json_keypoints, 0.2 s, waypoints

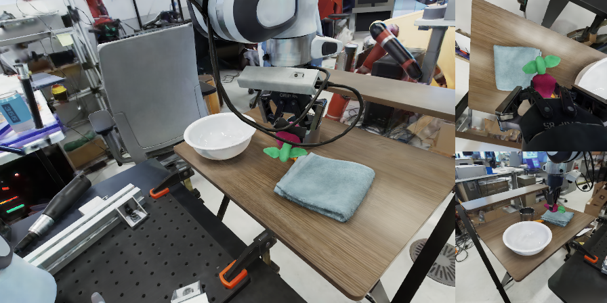R 557 17 110, -1 1 -100, -37 93 1, 49. Camera 187 -326 419, 42 72 -55, 80 -58 -14
{"arm": {"points": [557.9, 15.9, 229.8, 570.0, -14.8, 109.3, 544.4, 49.4, 110.2]}}

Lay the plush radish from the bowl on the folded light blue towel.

{"arm": {"points": [579.4, -44.4, 202.8, 583.8, -58.4, 82.8, 574.2, -29.9, 82.9]}}
